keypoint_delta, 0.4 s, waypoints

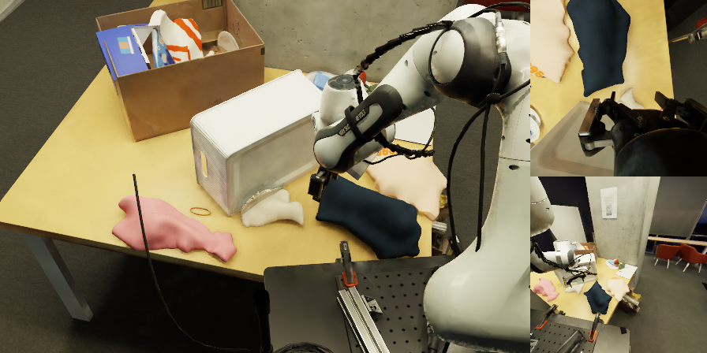R 156 978 848, -3 100 0, -54 -1 -84, 88. Camera 1153, 0 74 67, 100 0 0

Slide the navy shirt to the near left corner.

R581493536507498492505501505
